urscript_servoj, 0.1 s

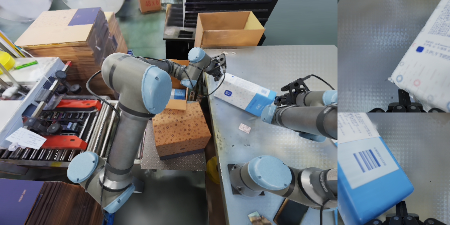R joints -108 -87 -147 3 100 -45, 403 -572 466, 66 -2 -75, 37 -86 35, 0. L joints -122 -133 -83 -15 68 54, 590 -297 462, 29 -65 -70, -94 -4 -34, 0. Camera -106 -8 1102, 54 5 -84, 3 -100 -4
servoj([-1.8889, -1.5256, -2.5664, 0.0500, 1.7486, -0.7886]) # right
rq_move(255) # right
servoj([-2.1293, -2.3152, -1.4439, -0.2572, 1.1807, 0.9475]) # left
rq_move(254) # left

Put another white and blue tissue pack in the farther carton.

servoj([-1.8803, -1.5408, -2.5846, 0.1163, 1.7397, -0.7892]) # right
rq_move(254) # right
servoj([-2.1317, -2.3167, -1.4650, -0.2001, 1.1749, 0.9509]) # left
rq_move(252) # left
